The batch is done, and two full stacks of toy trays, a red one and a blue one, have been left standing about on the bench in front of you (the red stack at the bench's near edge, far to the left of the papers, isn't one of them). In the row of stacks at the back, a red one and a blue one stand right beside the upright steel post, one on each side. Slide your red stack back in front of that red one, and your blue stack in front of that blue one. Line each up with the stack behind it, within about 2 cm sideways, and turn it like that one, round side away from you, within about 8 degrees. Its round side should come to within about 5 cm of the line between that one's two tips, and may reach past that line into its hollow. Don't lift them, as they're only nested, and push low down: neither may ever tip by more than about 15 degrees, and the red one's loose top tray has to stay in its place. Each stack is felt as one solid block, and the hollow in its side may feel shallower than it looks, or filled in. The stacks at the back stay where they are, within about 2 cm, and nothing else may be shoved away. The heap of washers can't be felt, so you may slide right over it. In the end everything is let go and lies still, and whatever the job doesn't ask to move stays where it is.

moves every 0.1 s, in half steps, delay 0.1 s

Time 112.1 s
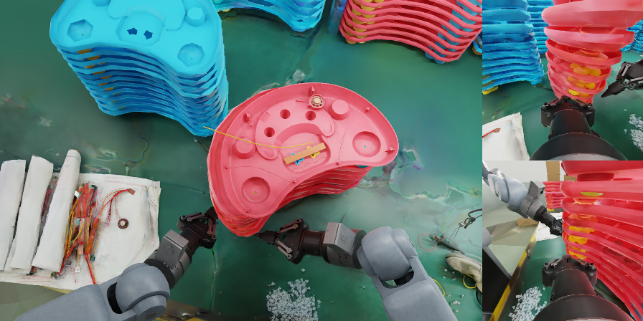C571 R506761295421558521527502596000e603717197 L488767314544559568583500445000e375711223

R494492528506514501500 L511492521502488496500
R497490535506524501500 L516490531502482496500
R503490543506528501500 L525488539502488496500
R506488551503530500500 L534484547502494496500
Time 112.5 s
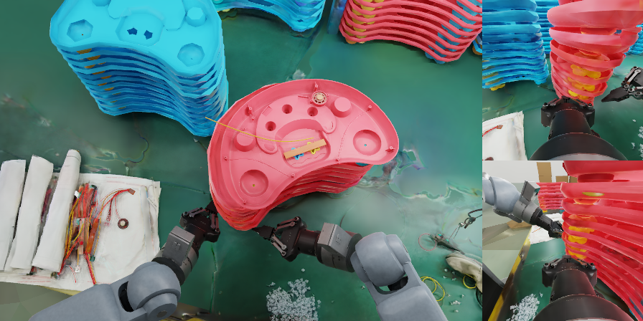C571 R505761300425557533540500592000e600720195 L489767320537558573589501455000e381717225

R510488553503528500500 L536482550
R513488553503522500500 L539482551e524512554
R515490552503518500500e493506513 L541482549501506494500e518502562
R517490552503518500500e495504516 L542480548502508496500
